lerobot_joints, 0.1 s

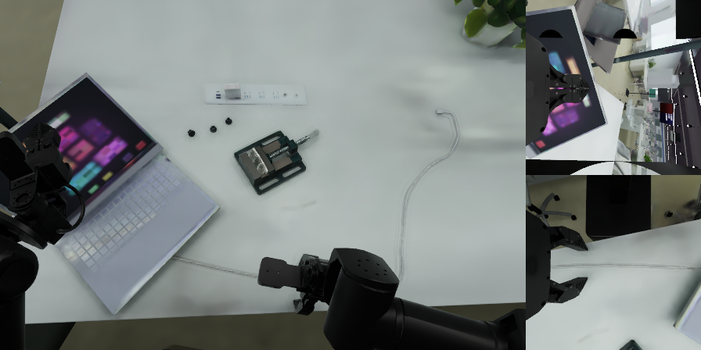R joints -76 -39 91 -120 -36 79 38, 377 -104 16, 0 4 -100, 100 2 0, 70. L joints -9 27 18 -117 53 53 51, 560 509 183, 72 54 -43, 61 -80 1, 0. Camera 277 39 852, 39 0 -92, 18 -98 8
{"right_j1.pos": -76.2, "right_j2.pos": -38.9, "right_j3.pos": 91.5, "right_j4.pos": -120.4, "right_j5.pos": -35.9, "right_j6.pos": 79.2, "right_j7.pos": 38.3, "right_grip.pos": 65, "left_j1.pos": -9.0, "left_j2.pos": 27.4, "left_j3.pos": 18.2, "left_j4.pos": -116.6, "left_j5.pos": 52.9, "left_j6.pos": 53.4, "left_j7.pos": 50.6, "left_grip.pos": 0}

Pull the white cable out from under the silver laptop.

{"right_j1.pos": -77.8, "right_j2.pos": -37.2, "right_j3.pos": 94.1, "right_j4.pos": -119.2, "right_j5.pos": -35.7, "right_j6.pos": 78.8, "right_j7.pos": 38.7, "right_grip.pos": 63, "left_j1.pos": -9.2, "left_j2.pos": 28.3, "left_j3.pos": 17.5, "left_j4.pos": -113.3, "left_j5.pos": 51.4, "left_j6.pos": 51.4, "left_j7.pos": 48.3, "left_grip.pos": 0}
